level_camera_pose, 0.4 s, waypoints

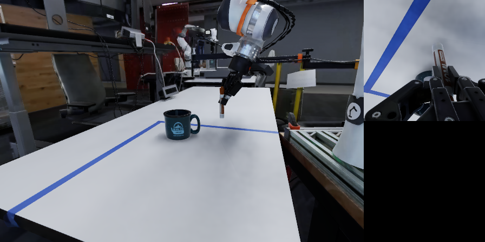R 151 153 735, -43 90 -10, 20 -2 -98, 17. Camera 275, -1 29 96, 100 3 0
R538538434457590490520498402017

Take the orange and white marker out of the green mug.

R537548438455589490522500402000
